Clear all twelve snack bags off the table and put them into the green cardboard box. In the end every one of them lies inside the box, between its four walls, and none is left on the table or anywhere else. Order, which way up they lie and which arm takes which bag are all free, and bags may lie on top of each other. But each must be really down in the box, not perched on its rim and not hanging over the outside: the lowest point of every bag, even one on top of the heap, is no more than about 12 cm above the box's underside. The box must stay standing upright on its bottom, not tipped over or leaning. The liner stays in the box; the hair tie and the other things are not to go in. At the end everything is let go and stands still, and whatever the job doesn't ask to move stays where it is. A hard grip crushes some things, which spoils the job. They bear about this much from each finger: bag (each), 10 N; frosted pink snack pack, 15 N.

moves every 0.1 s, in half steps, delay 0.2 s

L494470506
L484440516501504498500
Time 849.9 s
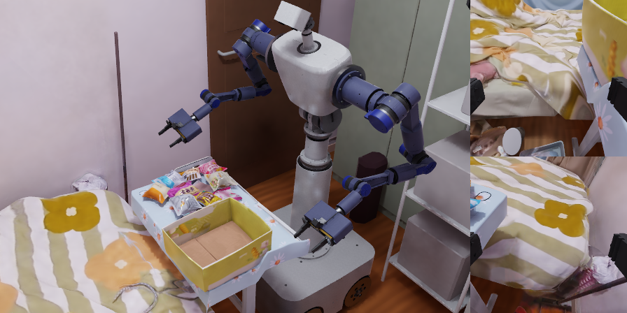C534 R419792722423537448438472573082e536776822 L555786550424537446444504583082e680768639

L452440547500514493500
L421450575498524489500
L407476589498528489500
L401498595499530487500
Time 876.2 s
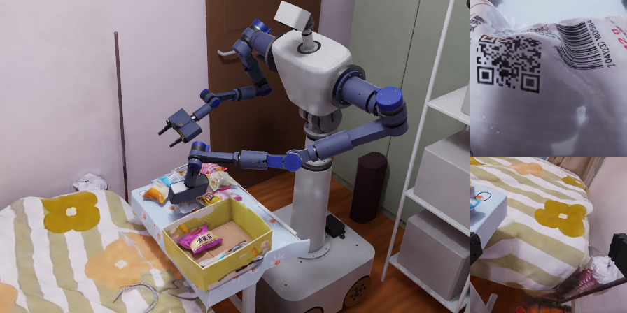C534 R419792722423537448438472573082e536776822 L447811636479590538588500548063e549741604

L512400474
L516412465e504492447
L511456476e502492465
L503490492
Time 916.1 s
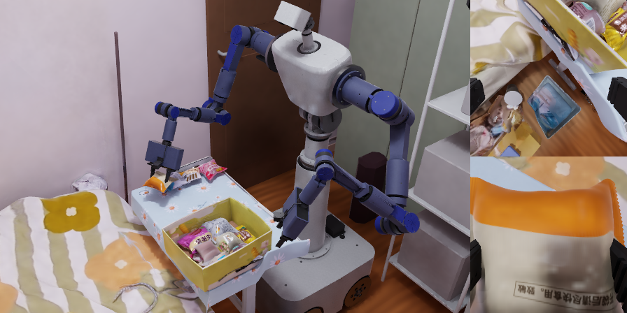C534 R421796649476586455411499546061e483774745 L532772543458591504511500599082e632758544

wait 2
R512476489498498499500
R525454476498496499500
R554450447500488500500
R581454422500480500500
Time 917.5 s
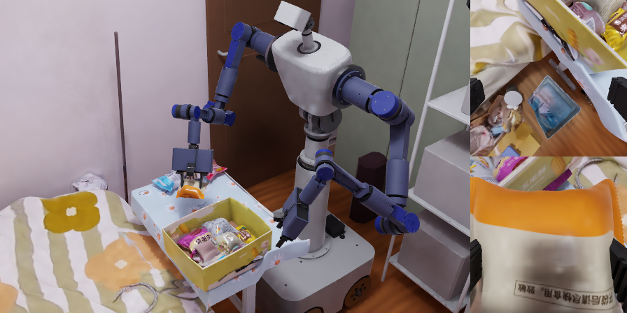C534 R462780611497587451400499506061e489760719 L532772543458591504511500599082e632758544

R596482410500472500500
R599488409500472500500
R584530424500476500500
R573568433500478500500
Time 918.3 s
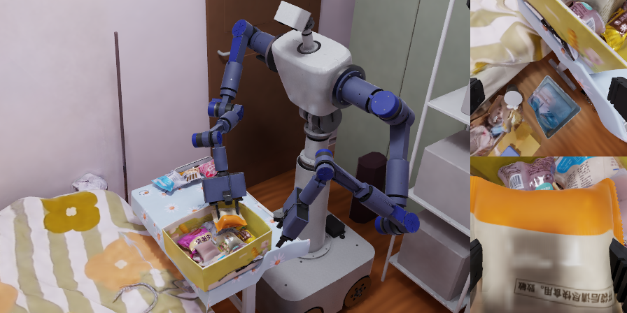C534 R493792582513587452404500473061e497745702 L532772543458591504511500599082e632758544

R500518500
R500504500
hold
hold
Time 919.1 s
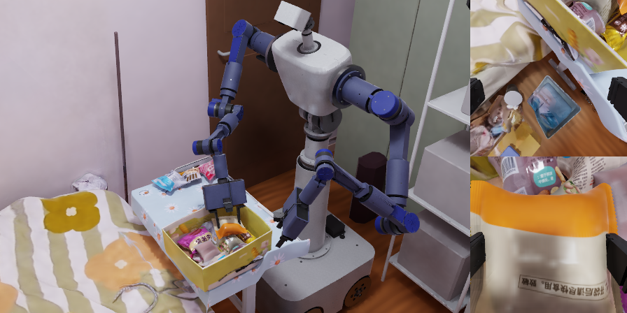C534 R493793583513587452404500473081e497747704 L532772543458591504511500599082e632758544

R481438583500520500500
R476472612500528500500e482576574
R474502622500530500500e490582587
R473522624501532503500
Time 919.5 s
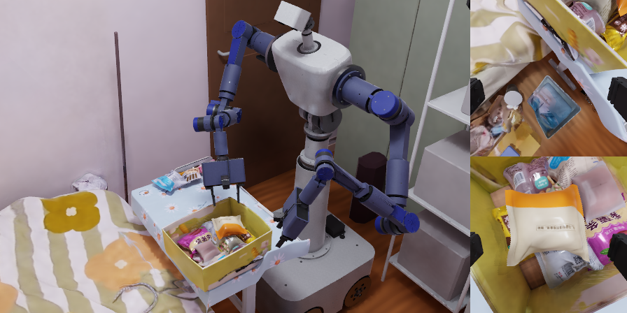C534 R489779599506586450401501489081e495756712 L532772543458591504511500599082e632758544

R476528623501536503500
R476530626500536500500
R476530623501536498500
R473530624502538501500
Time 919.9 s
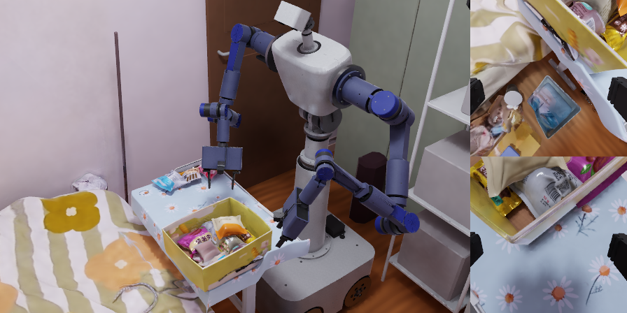C534 R484783625492586450401500515081e496771732 L532772543458591504511500599082e632758544

R476528623500538500500
R476528623500538500500
R476526626500536500500
R476528623503536499500
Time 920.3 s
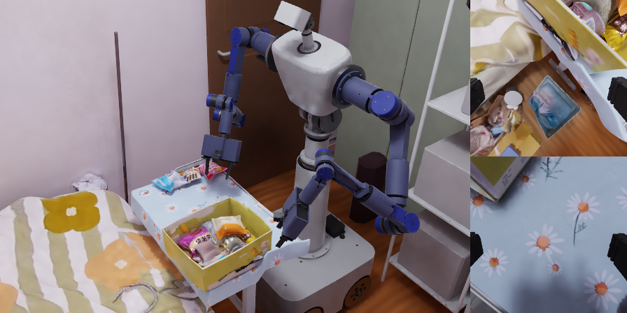C534 R479789652478586454410500543081e502781752 L532772543458591504511500599082e632758544

R476528623503534499500e543522594
R476530626500532500500e544516604
R477538622500528500500
R477546614502526501500
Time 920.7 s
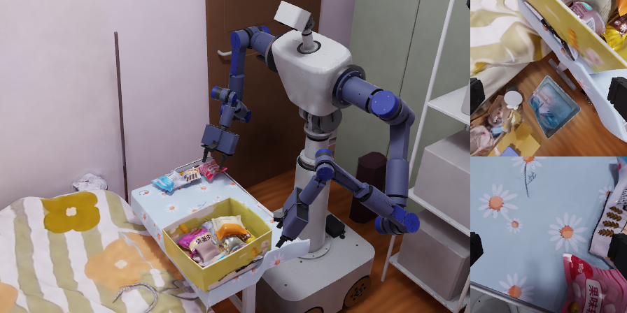C534 R473794679467586461424500565081e509786772 L532772543458591504511500599082e632758544

R485550581502518501500
R494556549501508498500
R497532522
R502510508
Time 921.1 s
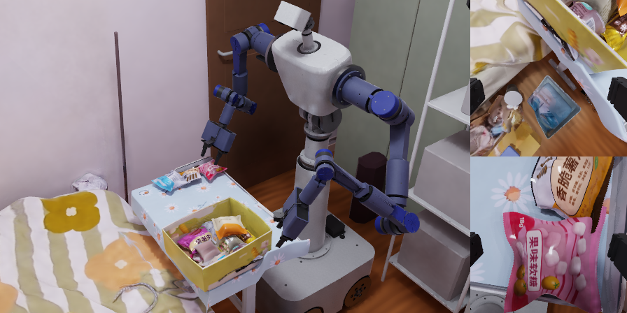C534 R469804696462586466434500575081e515786791 L532772543458591504511500599082e632758544

hold
hold
R501524498500500500493
R501548498500498500493
R502548501
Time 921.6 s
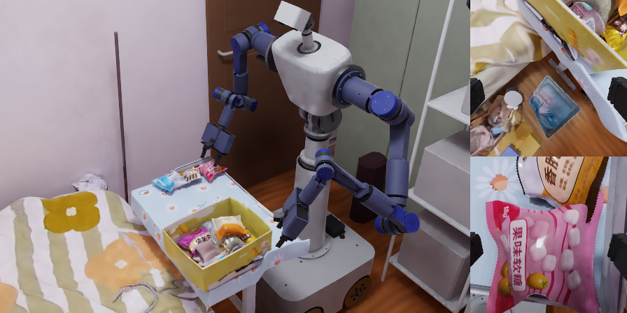C534 R469807696462586466434500575078e517785796 L532772543458591504511500599082e632758544

R501540503
R500522500
R500506500
hold
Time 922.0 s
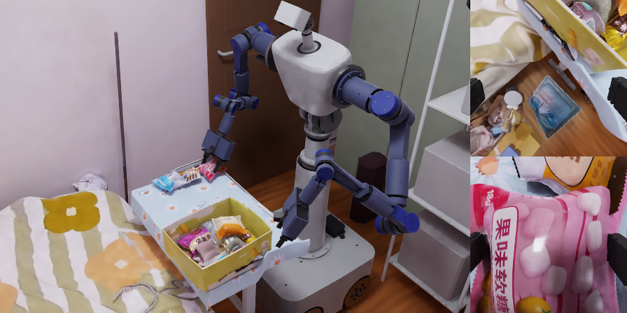C534 R469816697463586466433500574075e518785799 L532772543458591504511500599082e632758544

hold
R500498500500500500477
R500498500500500500477
R499500502500500500489
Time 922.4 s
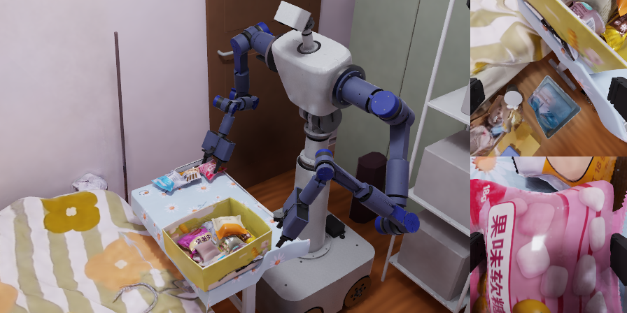C534 R469815697463586466433500574064e518785800 L532772543458591504511500599082e632758544

R500498500500500500495
R500482500
R500468500
R501442496500500500507
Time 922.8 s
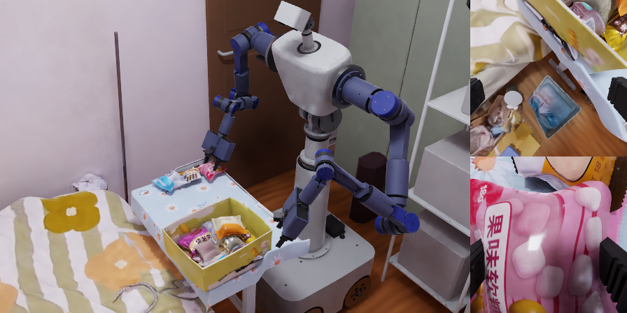C534 R470814697463587467433500574056e517785798 L532772543458591504511500599082e632758544

R500420493
R502430472
R502444453
R503470471
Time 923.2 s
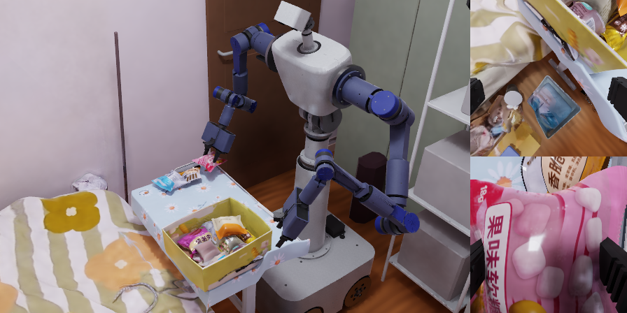C534 R470801695463586467433500575056e515786790 L532772543458591504511500599082e632758544

R501490491
hold
hold
hold
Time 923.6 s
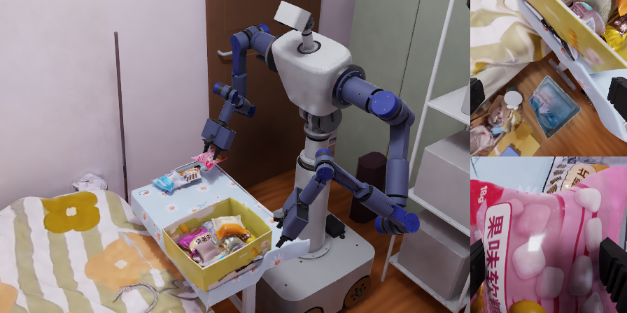C534 R470797691462586466433500575056e512787779 L532772543458591504511500599082e632758543

R500492471500496500500
R499482440500490500500
R499472403500480500500
R499466382500474500500
R500460370497468501500
R500462373497466501500
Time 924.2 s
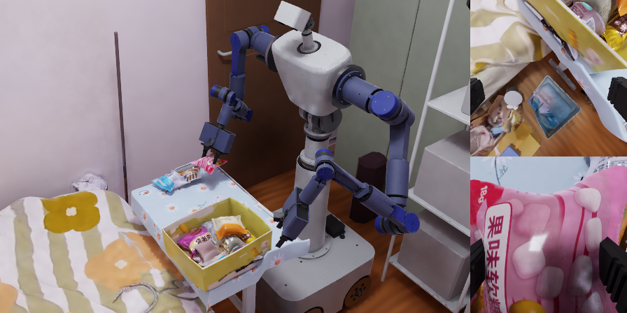C534 R470792672467587463424499565056e507785765 L532772543458591504511500599082e632758543

R499462372500466500500
R503462370500462500500
R499462372498460499500
R502460371498460499500
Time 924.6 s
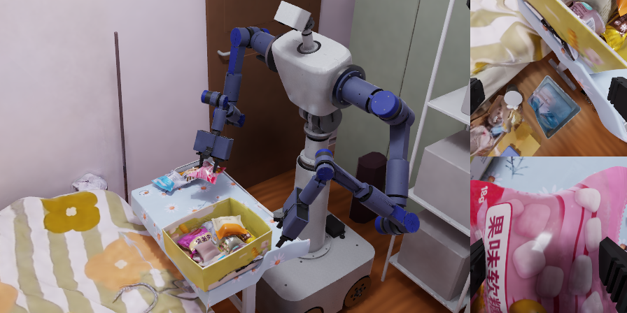C534 R470784642481587454407499538056e496776741 L532772543458591504511500599082e632758543

R502460374499462502500
R502460371499460502500
R502460371498462499500
R502460371498464499500
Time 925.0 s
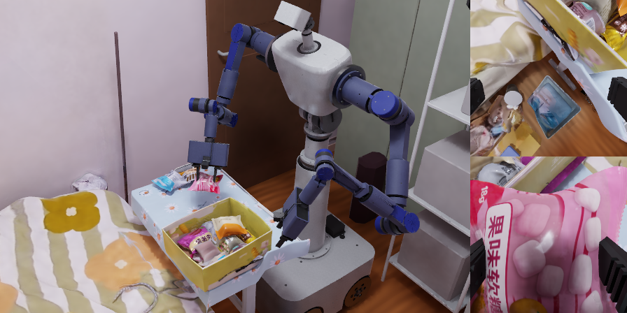C534 R470777614495587451400499508056e489761721 L532772543458591504511500599082e632758543

R500476373500466500500
R503490370500468500500
R503542401498472499500
R505586427498474499500
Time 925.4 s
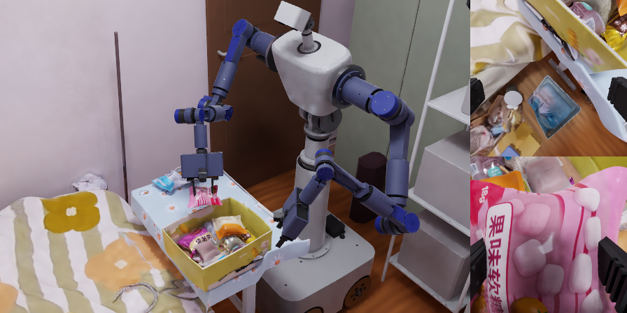C534 R470774590507587451401499485056e486745707 L532772543458591504511500599082e632758543

R500594464501486498500
R501586491
R501556498
R502538501
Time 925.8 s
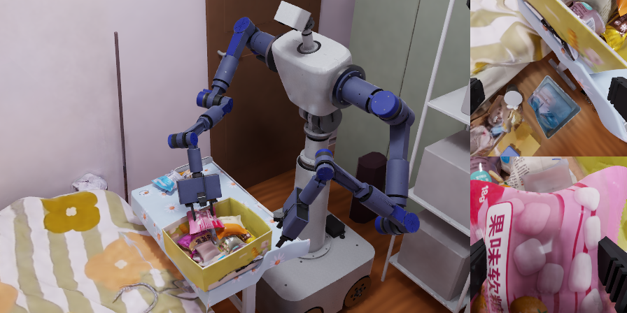C534 R470793581513587452404500473056e486734699 L532772543458591504511500599082e632758543

R500518500
hold
hold
hold
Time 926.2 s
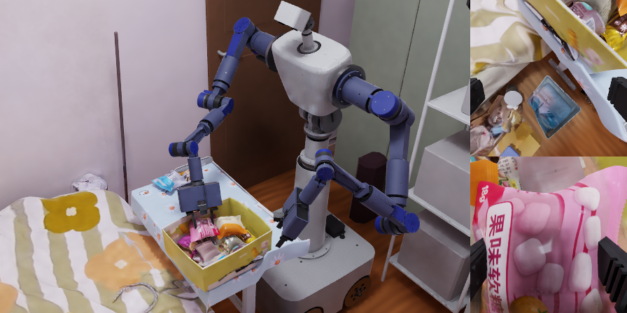C534 R471797581514587452404500473056e486735699 L532772543458591504511500599082e632758543

R499476502500500500526
R499454504500500500526
R493424529500510500515
R488406554500522500500
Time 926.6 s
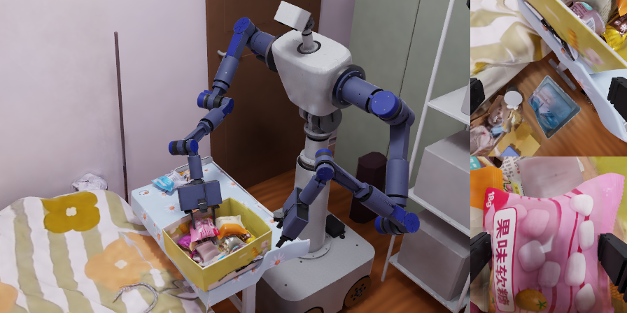C534 R471792581514587452404500473081e486738701 L532772543458591504511500599082e632758543

R482446592501532503500
R475486620501538503500
R474512629500542500500
R473528631500546500500
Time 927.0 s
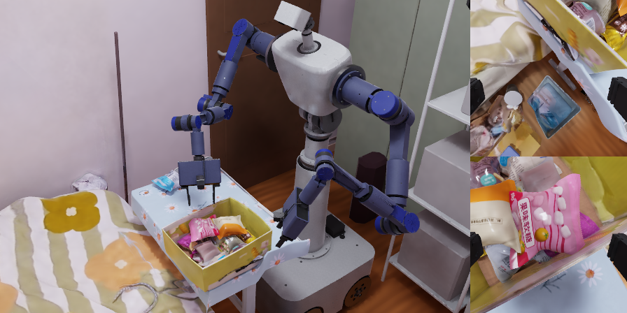C534 R467778598502586450400500496081e486751712 L532772543458591504511500599082e632758543

R475530628500548500500
R475534628500550500500
R475534628502552501500
R476534630502554501500
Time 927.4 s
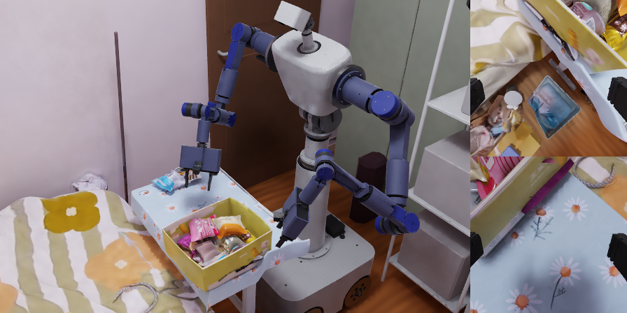C534 R461784626484586452405500533081e491769731 L532772543458591504511500599082e632758543

R477532629500550500500
R475532628501548498500
R474532629503548499500
R476532630502546501500
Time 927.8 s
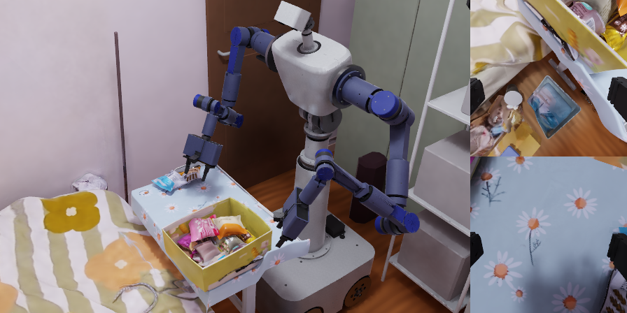C534 R456790653467586462425501566081e500780748 L532772543458591504511500599082e632758543

R479538623500540500500
R479546618500534500500
R488556583503522499500
R492558552502514501500e542508549
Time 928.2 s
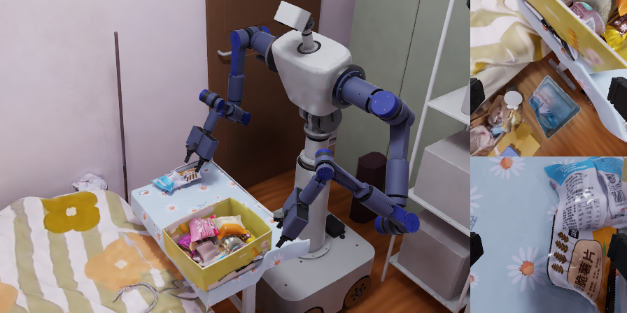C534 R451800682456586475451500587081e509786764 L532772543458591504511500599082e632758543

R496534524500506500500e529504524
R502510508
hold
hold
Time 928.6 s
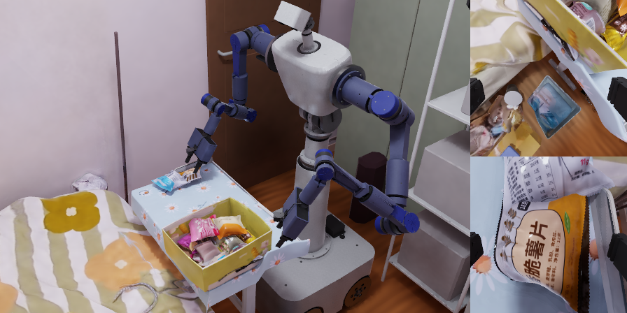C534 R450806687455586478455499589081e514787772 L532772543458591504511500599082e632758543

hold
R496514495500498500486
R492526490500498500486
R496532495500500500493
R499536497
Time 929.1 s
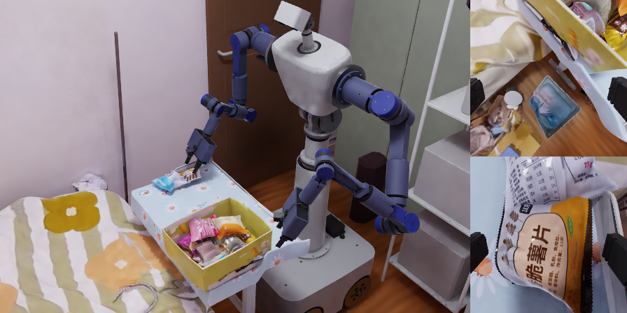C534 R449808685455586477454500589069e514787772 L532772543458591504511500599082e632758543

R500534500
R500530500
R502518501
R502504501
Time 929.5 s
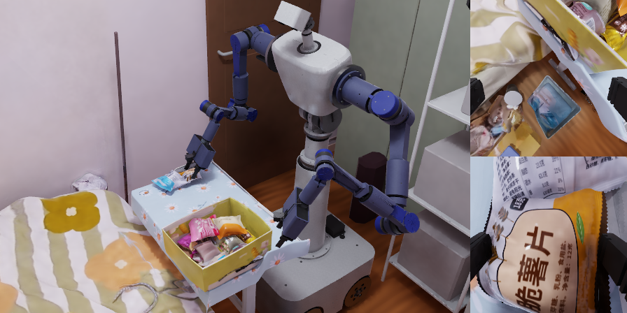C534 R449814685455586477454500589068e515787774 L532772543458591504511500599082e632758543

hold
hold
R500500500500500500477
R500500500500500500477
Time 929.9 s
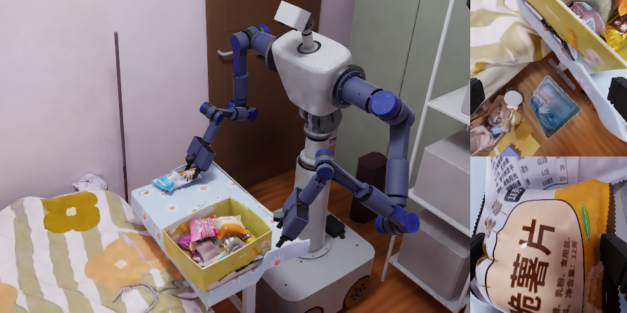C534 R449815685455586477454500589068e515787775 L532772543458591504511500599082e632758543

R500498500500500500489
hold
R500484500
R500468500
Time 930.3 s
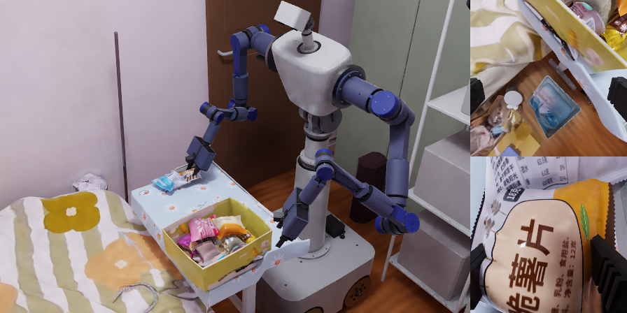C534 R449815685455586477454500589049e515787774 L532772543458591504511500599082e632758543

R499442497
R501420491
R506428473
R512444457
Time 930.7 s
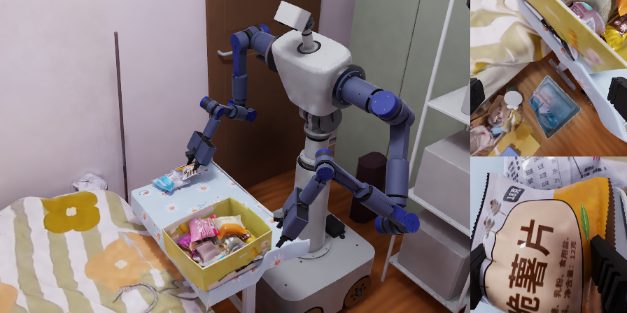C534 R450804685455587477454500589048e513787769 L532772543458591504511500599082e632758543

R507470471
R501490491
hold
hold
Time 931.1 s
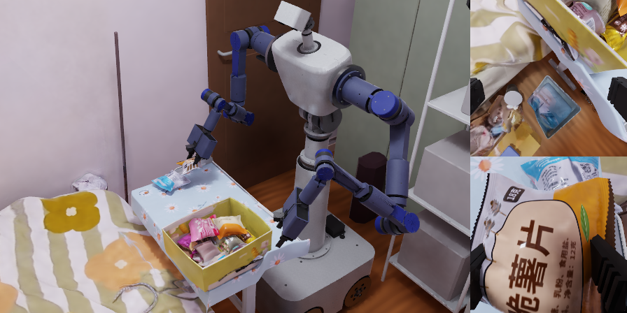C534 R451796679455586476454500589048e510785760 L532772543458591504511500599082e632758543

hold
R504478483500496500500
R509454468500494500500
R519450428496488502500
R526456395495480504500
R531464381493474503500
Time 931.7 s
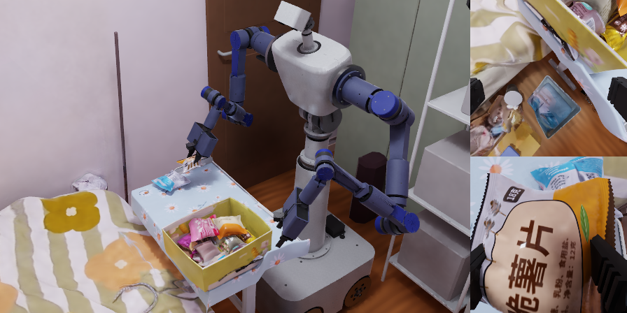C534 R453790672456586474450500587048e508783753 L532772543458591504511500599082e632758543

R531472377492474504500
R533476375492472504500
R533476378492470504500
R533476378492468504500e500470442
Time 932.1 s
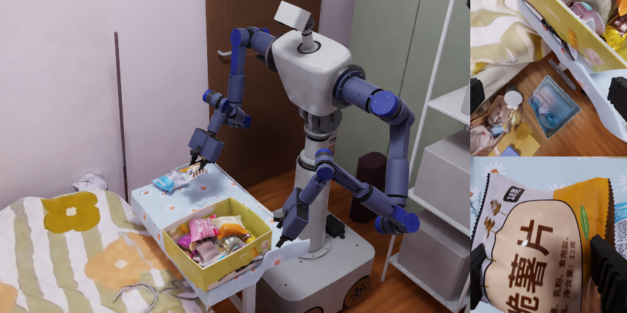C534 R459784646460583462433502575048e506778739 L532772543458591504511500599082e632758543

R533476378492466504500e500468442
R535478379492468504500
R534478381492468504500
R533476378492468504500
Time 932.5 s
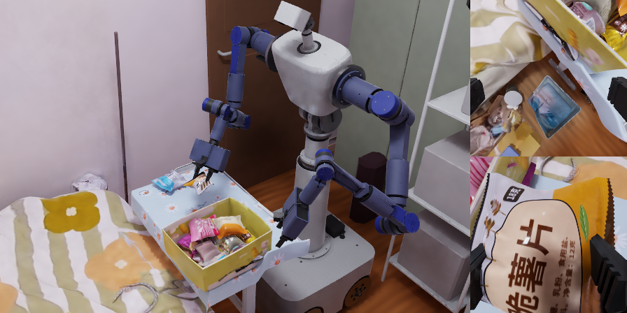C534 R466780619468579448417503556048e505771727 L532772543458591504511500599082e632758543

R534476376492468504500
R534476381492468504500
R534474376492470504500
R534484376492472504500
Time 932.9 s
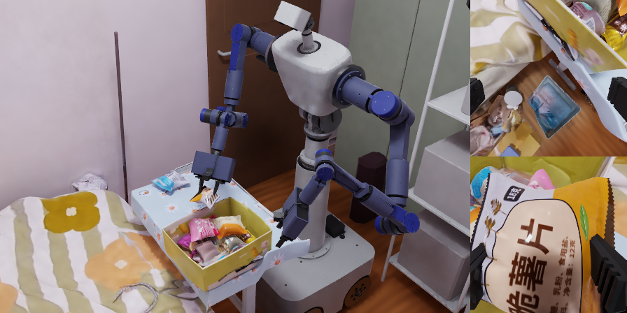C534 R474776593480575438406502533048e502760715 L532772543458591504511500599082e632758543

R535498379493474503500
R528534396494476501500
R522570416496480502500
R513576451496488502500e486466481
